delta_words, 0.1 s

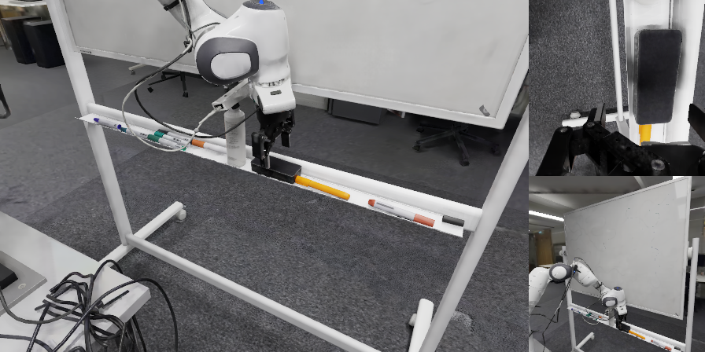R 30 415 712, 10 99 13, 55 -16 82, 88. Camera 479, 0 55 83, 100 0 0

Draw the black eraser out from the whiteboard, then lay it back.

R right 7 away 3 tipaway 1
